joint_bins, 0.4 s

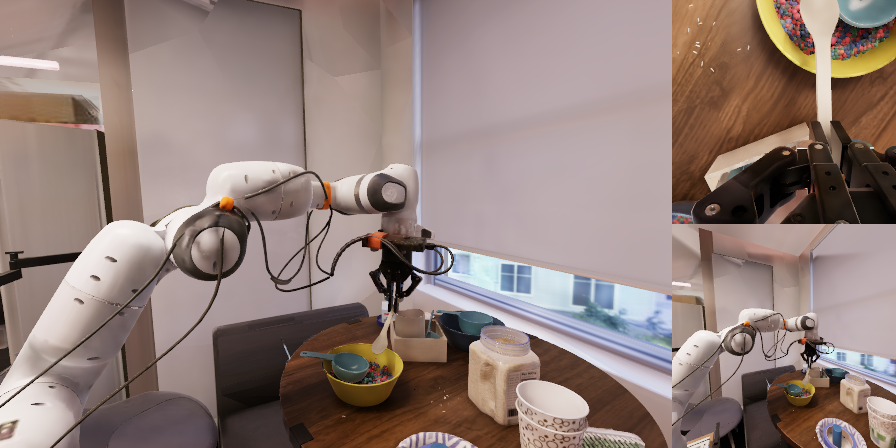R joints 7 31 4 -61 -6 83 -28, 659 83 153, -14 -8 -99, -62 78 2, 10. Camera 203 -564 437, 42 90 -10, 90 -43 -2

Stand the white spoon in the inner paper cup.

128 128 128 128 129 128 129 0
